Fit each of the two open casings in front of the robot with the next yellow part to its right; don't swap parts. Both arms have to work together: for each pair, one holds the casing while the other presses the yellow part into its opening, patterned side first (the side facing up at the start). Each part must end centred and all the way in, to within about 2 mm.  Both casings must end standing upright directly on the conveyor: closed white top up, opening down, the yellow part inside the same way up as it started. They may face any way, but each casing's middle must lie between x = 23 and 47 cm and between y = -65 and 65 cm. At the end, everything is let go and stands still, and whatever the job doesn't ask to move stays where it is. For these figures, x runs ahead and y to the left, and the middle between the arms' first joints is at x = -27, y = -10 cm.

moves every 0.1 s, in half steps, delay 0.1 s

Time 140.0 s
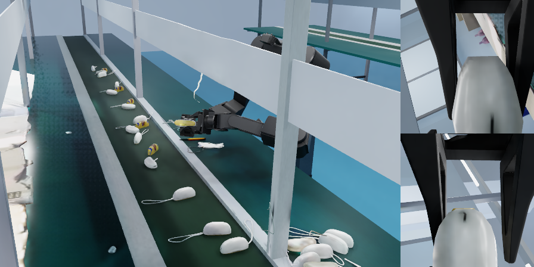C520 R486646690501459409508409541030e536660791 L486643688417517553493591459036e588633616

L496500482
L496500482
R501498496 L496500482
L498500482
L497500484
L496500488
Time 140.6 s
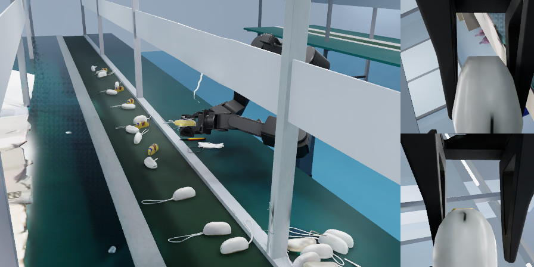C520 R486645689501459409508409541030e536660791 L486643687417517553493591459036e588632616

L495500490
L496500492
L496500492
L496500492
L498502493
L498502493
L498502495
L499502496
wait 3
L488492473499504497500
L478482448499508496500
L470480434499504497500
L477482456499506497500
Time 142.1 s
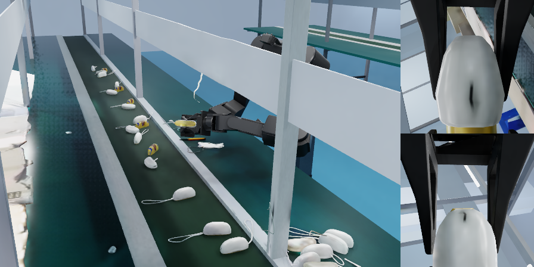C520 R487646689501459409507409541030e536660791 L485644683421520557495592460036e588630614

L491492484499510496500
L497494497501506498471
L495494496500500500471
L497494497499500502484
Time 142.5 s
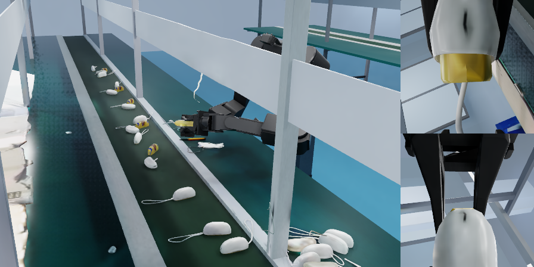C520 R487646689501459409507409541030e536660791 L484642679424522561495592461013e588627612

L496494499
L496494499499500502506
L496494499499500502506
L498494499499500502505
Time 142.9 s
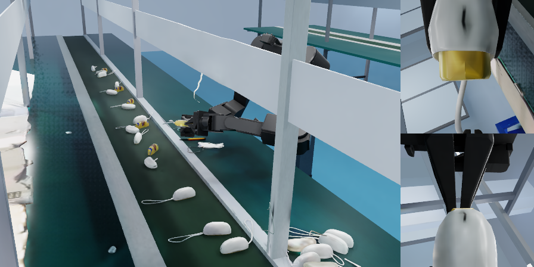C520 R487646689501459409507409541030e536660791 L483642679424522561495592461002e588627612

L503508527
L509522554
L512520555
L515510567504508499500
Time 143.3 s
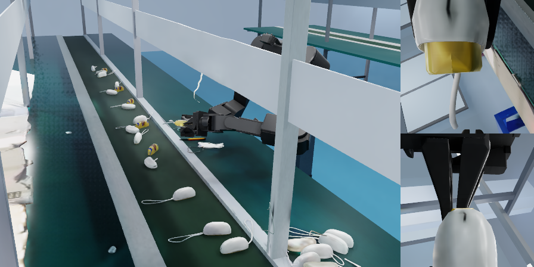C520 R487646689501459409507409541030e536660791 L482643679421522558495591459003e587627613

L514512556504506499500
L516516557504506499500
L518516557503506499500
L517514555503506497500
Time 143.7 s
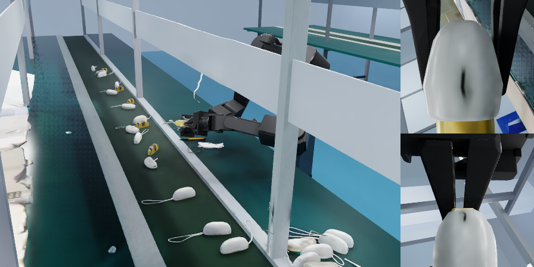C520 R487646689501459409507409541030e536660791 L483645684421522558495591459003e586629615

L516512552504508499500
L517512555504508499500
L518514551505508498500
L517510548505508498500
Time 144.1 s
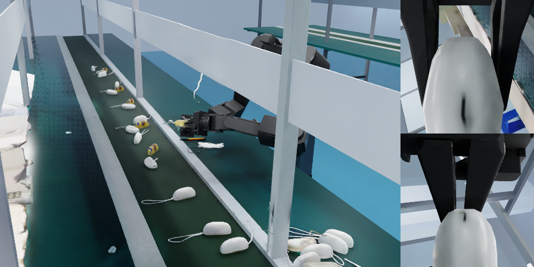C520 R486646689501459409508409541030e536660791 L483645686421522557495591459003e585630616

L516508544505508498500
L517508542505508498500
L517508542505508498500
L512500525504508499500
L510494508504508499500
L508492503503506499500
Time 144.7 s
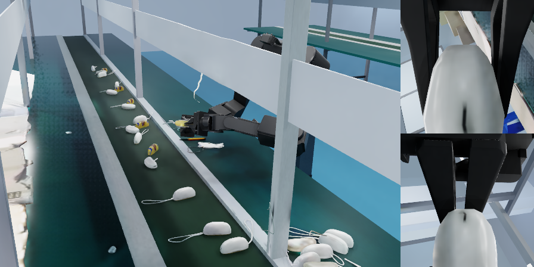C520 R487646689501459409508409541030e536660791 L483646687421522558495591459003e585631616

L503488491
L505486480
L500482475
L497482471501498503500
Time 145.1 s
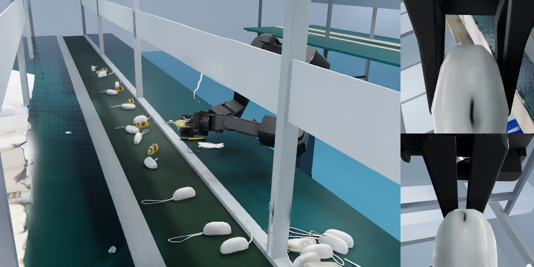C520 R487646689501459409508409541030e536660791 L484645687424522561495592461003e585630616

L496484469
L495486465
L494486462497494501500
L492486457497492503500
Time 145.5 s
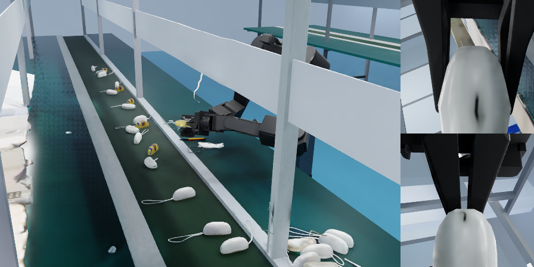C520 R487646689501459409508409541030e536660791 L485645686425522562495592462003e586630615

L492486461497494503500
L493488466497494501500
L492488470499494502500
L492486470499494504500
